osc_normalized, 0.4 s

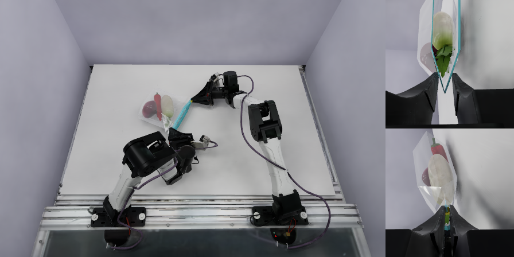R 527 14 47, 18 95 -25, -12 -23 -97, 8. L 347 107 52, 99 8 -13, -11 -23 -97, 21. Camera -170 29 967, 50 -1 -86, -1 -100 0

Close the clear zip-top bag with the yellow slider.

[0.000, 0.000, -0.001, -0.002, -0.009, 0.002, 1.00, 0.000, 0.000, 0.000, 0.000, 0.000, 0.000, 0.65]
